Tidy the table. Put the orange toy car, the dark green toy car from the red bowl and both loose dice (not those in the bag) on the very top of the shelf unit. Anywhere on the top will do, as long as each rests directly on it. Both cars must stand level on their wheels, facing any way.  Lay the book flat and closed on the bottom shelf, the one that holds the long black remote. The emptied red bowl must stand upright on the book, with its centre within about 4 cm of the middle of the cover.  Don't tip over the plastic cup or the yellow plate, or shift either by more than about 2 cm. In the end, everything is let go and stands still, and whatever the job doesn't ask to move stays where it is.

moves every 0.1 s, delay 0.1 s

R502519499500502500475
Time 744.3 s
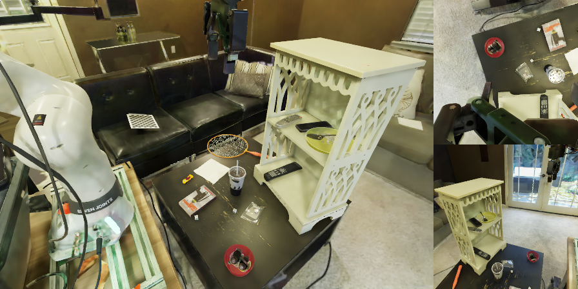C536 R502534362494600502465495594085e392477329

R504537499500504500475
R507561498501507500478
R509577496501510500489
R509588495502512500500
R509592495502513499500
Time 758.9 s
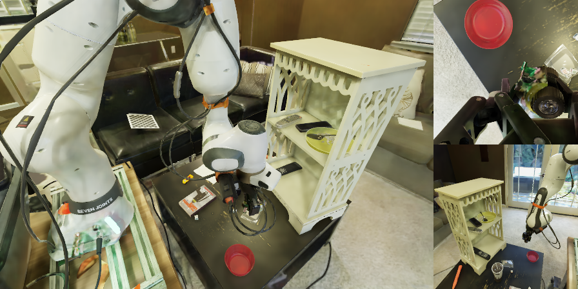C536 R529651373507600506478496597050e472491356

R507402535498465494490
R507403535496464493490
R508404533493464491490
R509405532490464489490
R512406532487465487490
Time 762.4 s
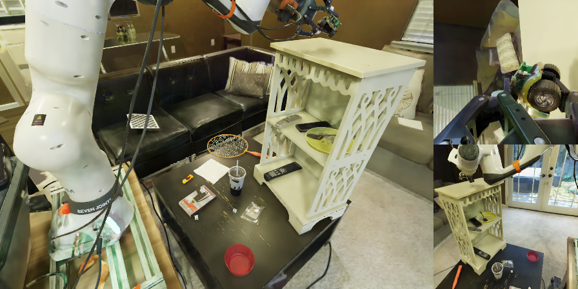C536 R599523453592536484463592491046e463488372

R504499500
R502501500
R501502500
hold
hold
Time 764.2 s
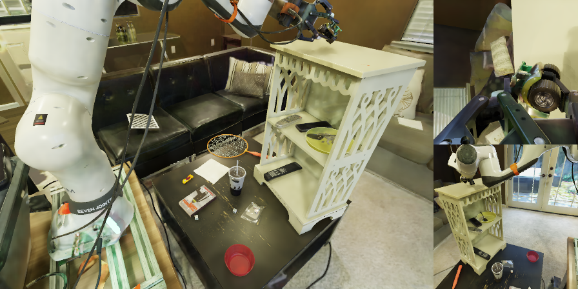C536 R600529452591538482460591488046e465490374

R500502501502499497490
R500501501502499497490
R499502501
hold
hold
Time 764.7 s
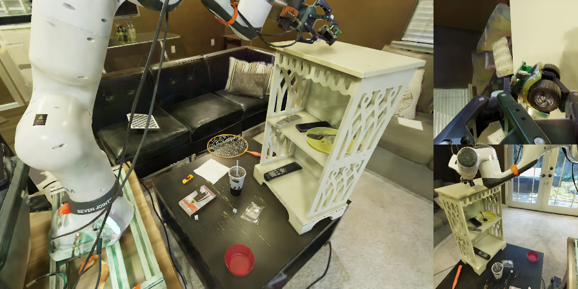C536 R600530452591536482461592490046e465490374

hold
R500498499
R500497499
R499498499
hold
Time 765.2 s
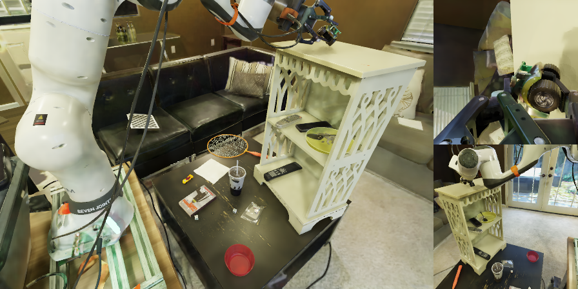C536 R600530453592536483462592490046e465490373

hold
hold
hold
hold
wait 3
R500500500500500500514
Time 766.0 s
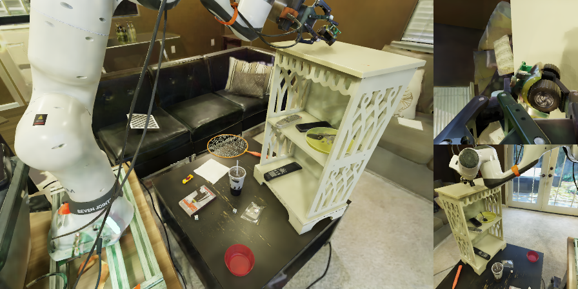C536 R600530452592536483462592490046e465490373

R500500500500500500511
R500500500500500500511
R500500500500500500505
hold
hold
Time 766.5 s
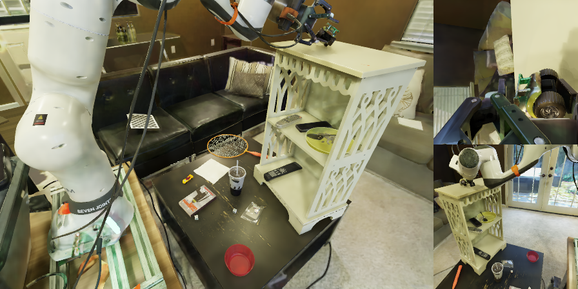C536 R600530452592536483462592490057e465490373

hold
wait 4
R494500502
R489500504
R482500505
R478500506
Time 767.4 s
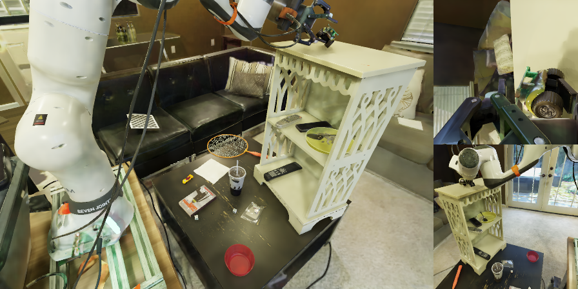C536 R599530453592536484462592489057e464489373

R474499505
R473499504
R468495504
R464492504499503500500
R454484503499504500500
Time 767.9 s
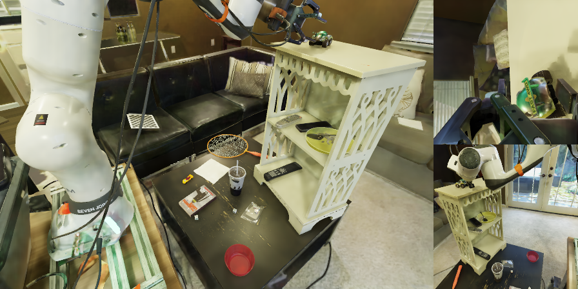C536 R591529457592536486463592489057e460486372

R446478502500504500500
R433478491501503503500
R422480480502502505500
R414492465503501507500
R409504454504500509500
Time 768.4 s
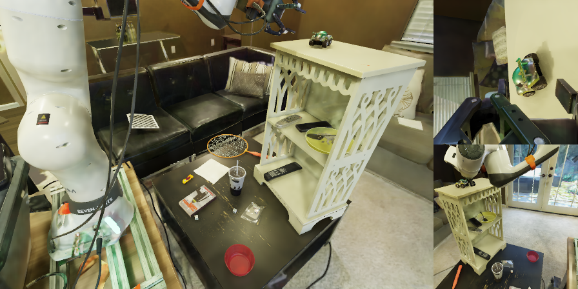C536 R568522459591539488460591491057e445478367

R414527451505498510500
R421545449506497511500
R431562453507497512500
R439572459509497513500
R442575472510497515500
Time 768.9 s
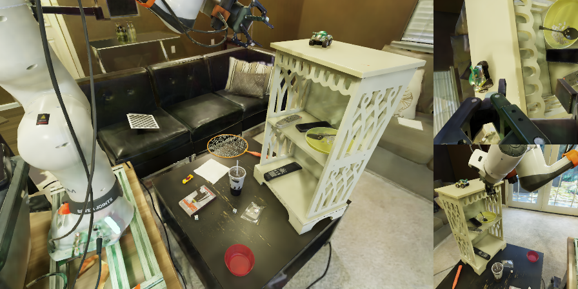C536 R542535447586550495450586494057e423471356

R441575483510497516500
R440572495511498517500
R438569505511498517500
R438566512511498518500
R438565517511499520500
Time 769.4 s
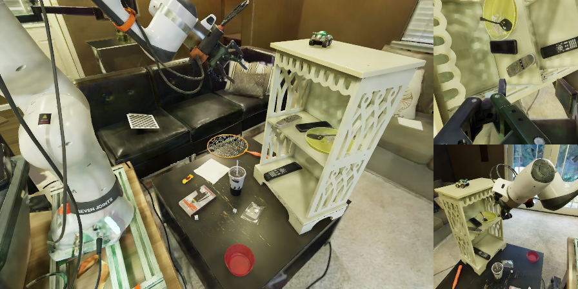C536 R518568443573568506431573501057e416471352

R439564522511500521500
R440564527511502522500
R440566532510503523500
R440567535509504524500
R439568538508506524500
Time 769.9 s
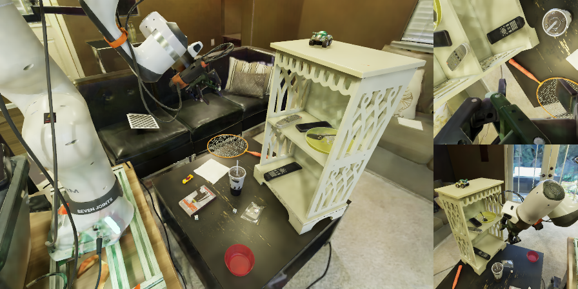C536 R494592449553583515415552510057e421471355

R439569540508507525500
R439570541507510524500
R440570543506511523500
R445573544505512521500
R448577545504513520500
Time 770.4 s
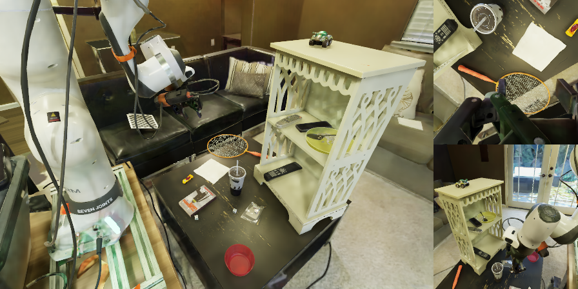C536 R472615456532593518406528522057e434475367

R456584543504514518500
R462590540503515516500
R471597535502516513500
R477602532501516510500
R484605529501516507500
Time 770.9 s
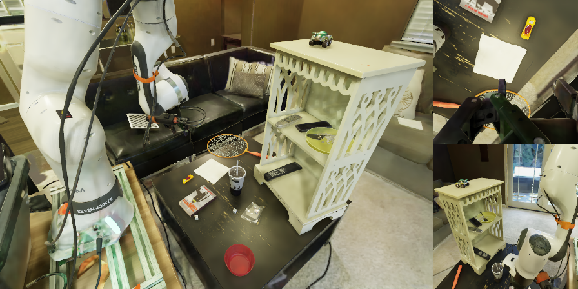C536 R454642464515597518408507540057e451490387

R490607527502516505500
R497609524503515502500
R502610522503514500500
R505607520503513499500
R506603519504512498500
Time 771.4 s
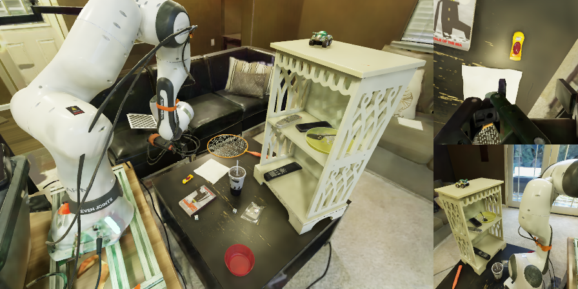C536 R449680467511598516419500559057e458519409

R508589518503509497500
R509576517503507496500
R508560518503504496500
R508547517503502496500
R507532516503501496500
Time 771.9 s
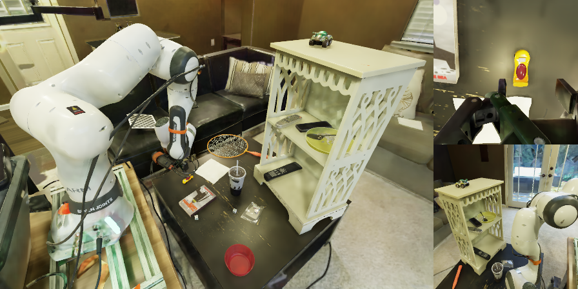C536 R449703468512598516424498565057e461540415

R508521514502501496500
R508514513502501496500
R508510511501500495500
R507509509501500496500
R507510507501500496500
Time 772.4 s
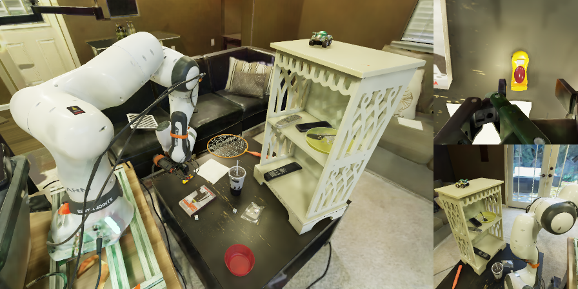C536 R450707470513598518425498566057e461546416

R505509506500500497500
R503508504
R501505502
R500502501
hold
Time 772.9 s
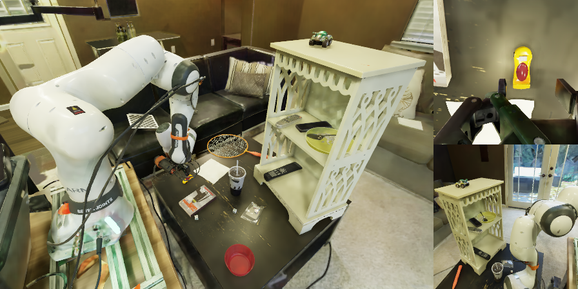C536 R451710471515597518425499567057e461548416

R500498500
R500498500
R500498499
R501498498
R501498498
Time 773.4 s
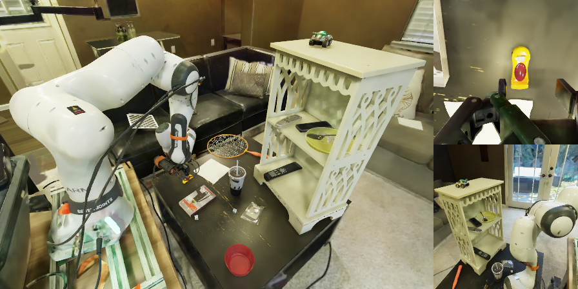C536 R450710472515597518425499566057e461549416

R502498498
R502498498
R502498498
R505512500500499499495
R509527503500499499495
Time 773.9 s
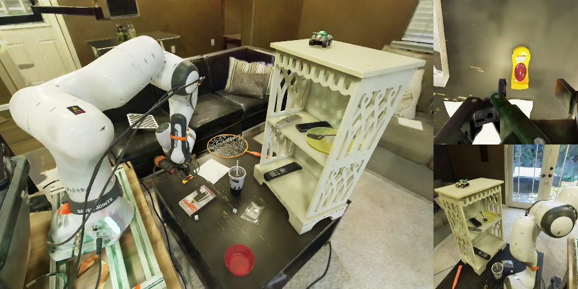C536 R451710472515597518425500566056e461550416

R509539506
R508548509
R505548509
R503544509
R501532508
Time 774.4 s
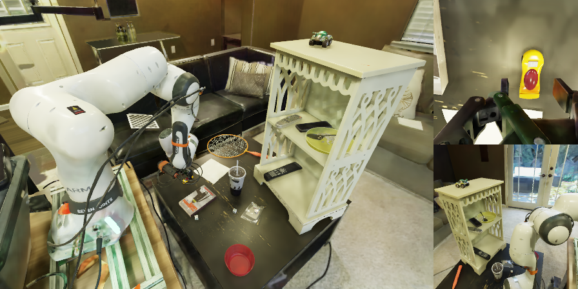C536 R454720472517597517424502565052e460558416

R500521507
R500512507
R499507506
R498505505
R497505503
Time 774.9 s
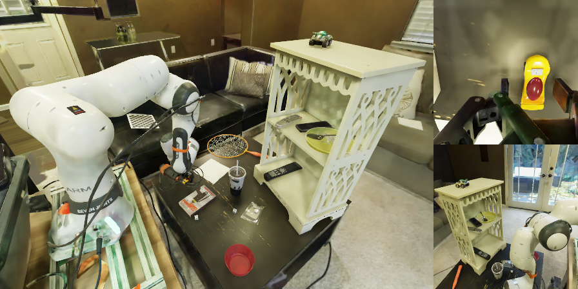C536 R455725474518597517424502565052e460564415

R496505502
R496505501
R496503501
R498501501
hold
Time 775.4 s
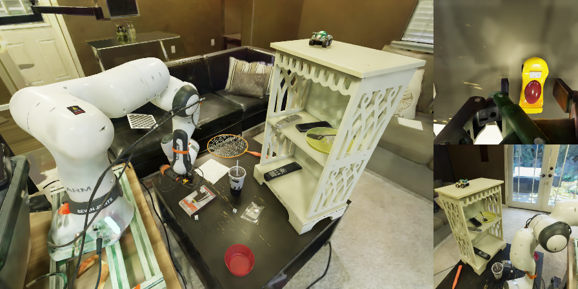C536 R454727474516597518425501566052e460566415

hold
hold
hold
hold
hold
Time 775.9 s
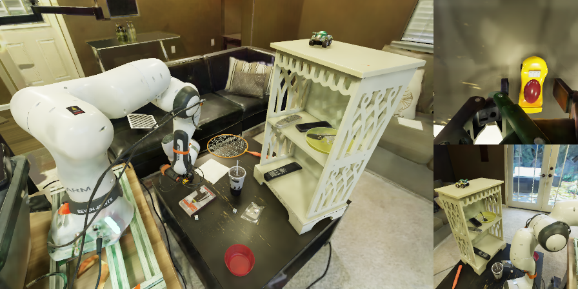C536 R455726475516597518425500566052e461567415

R499499499500500500460
R500499499500500500460
R500499499500500500460
R500499499500500500462
R500499499500500500472
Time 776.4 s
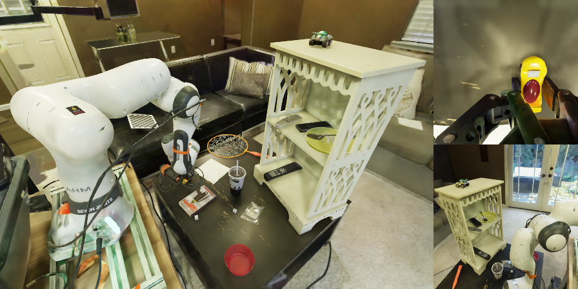C536 R454726475516597518425500566027e461566415

R500499499500500500473
R499483498500500500473
R497467496500500500473
R498441493500501498490
R500418489500503496490
R510402483500506492490
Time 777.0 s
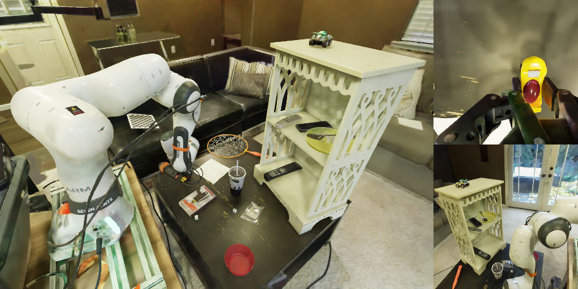C536 R452718475514597519424498565027e461556415

R519393476500508488490
R531393467499510485490
R539396460499511484490
R547401456499513483490
R552405454498514483490
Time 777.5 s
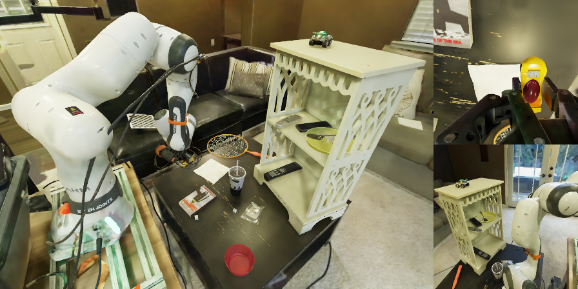C536 R460688471526595519429505570027e461528411

R554407454497516483490
R554408455496517483490
R554408455494518484490
R553408456493519485490
R553408456492520488490
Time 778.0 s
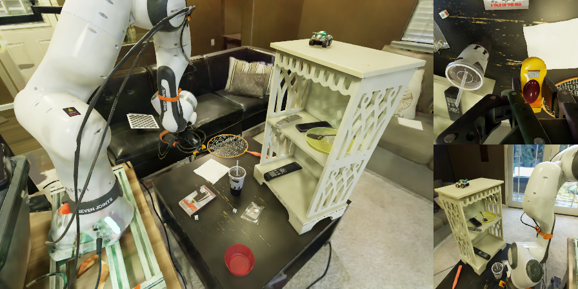C536 R481655459545589508447519583027e455500396

R552409456491521490490
R551410456491522495490
R549411456491522499490
R547413458494519505490
R545414459497517509490
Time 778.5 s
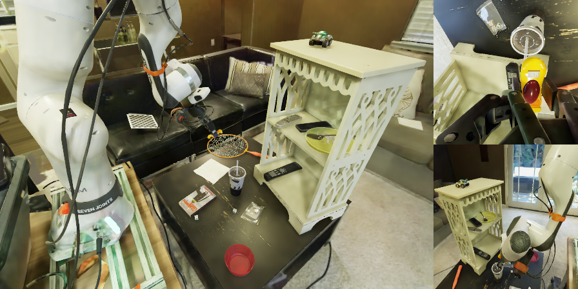C536 R499628448549586489470529591027e447484381

R543416460501513512490
R541417460504509514490
R540418461507504513490
R540419463509500512490
R541420464509497510490
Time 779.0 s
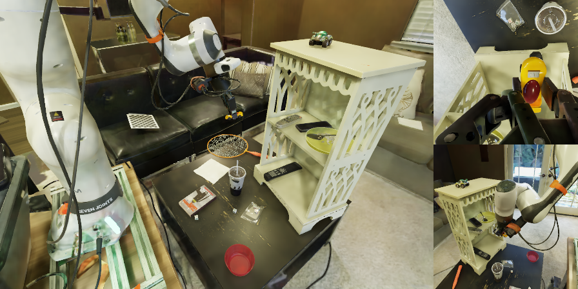C536 R519598436533594488479520596027e438474363

R541421466510495508490
R541422467509494507490
R541424468509493506490
R542425469507494506490
R543426470506495505490
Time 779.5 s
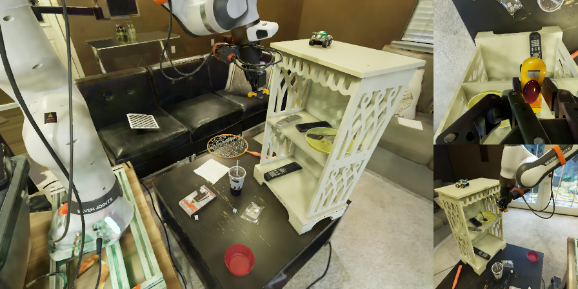C536 R538570422527596503472505596027e430471352

R545428470504496505490
R546430469502497504490
R549432468501498504490
R552435468501499504490
R559443474501499505490
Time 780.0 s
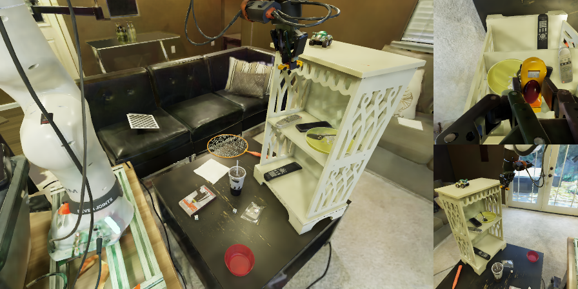C536 R556543407527596507469502595027e431471349

R565450479500499505490
R571466495500499505490
R575480509500499504490
R575495524500499504490
R574505533500498504490
